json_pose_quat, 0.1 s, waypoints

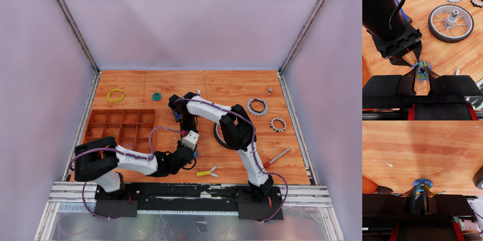R 231 -3 38, -17 0 -99, 8 -100 -1, 22. L 190 -15 64, 77 -45 -45, -51 -86 -1, 20. Camera -181 8 936, 51 3 -86, 2 -100 -2
{"right": {"position": [0.231, -0.003, 0.038], "rotation": [0.003, -0.996, -0.041, 0.085], "gripper": 0.022}, "left": {"position": [0.190, -0.015, 0.064], "rotation": [0.136, 0.820, -0.224, 0.509], "gripper": 0.020}}

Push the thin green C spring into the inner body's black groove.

{"right": {"position": [0.248, -0.006, 0.030], "rotation": [-0.003, -0.997, -0.038, 0.074]}, "left": {"rotation": [0.136, 0.820, -0.223, 0.509], "gripper": 0.000}}
